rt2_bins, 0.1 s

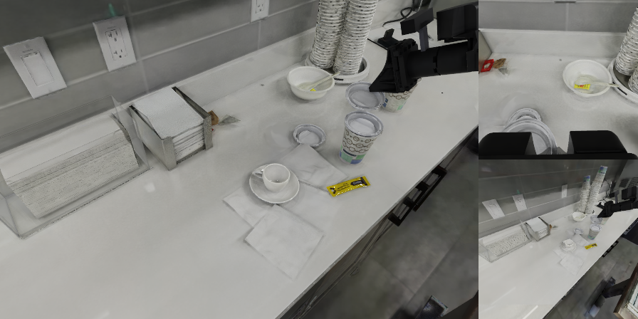R 578 -27 177, 85 11 -52, 11 -99 -3, 7. Camera 303 622 592, 52 -43 -74, -62 -78 2

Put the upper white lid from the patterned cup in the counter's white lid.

0 136 122 124 132 125 135 250
